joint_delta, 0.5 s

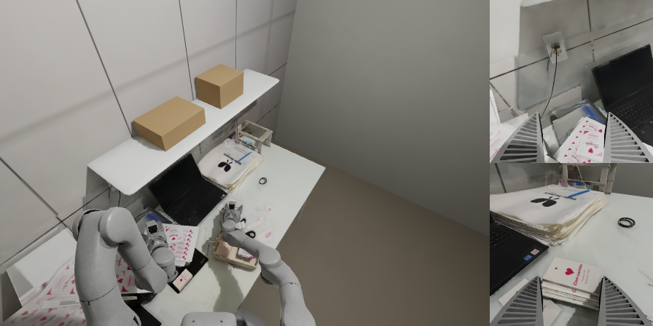R joints 10 -4 -100 -43 102 5 -42, 785 -37 32, 82 -6 -56, -7 -100 0, 89. L joints -96 10 170 -163 -164 -74 57, 469 353 328, 70 52 -49, 49 -85 -20, 99. Camera -63 -61 1311, 70 -3 -72, -1 -100 3

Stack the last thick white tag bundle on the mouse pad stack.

R523450502404504500455479 L500500500500500500500501
